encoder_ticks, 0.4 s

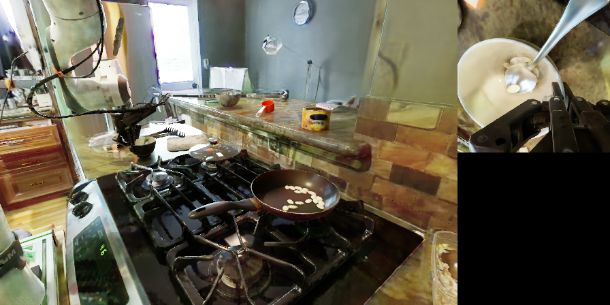R joints 6 21 43 -129 -34 155 -46, 377 459 56, 15 18 -97, -85 -48 -22, 6. Camera 176 -518 395, 52 77 -37, 82 -57 -2
2116,2285,2534,582,1667,3815,1522,6

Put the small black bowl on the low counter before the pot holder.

2134,2303,2512,584,1642,3834,1546,0
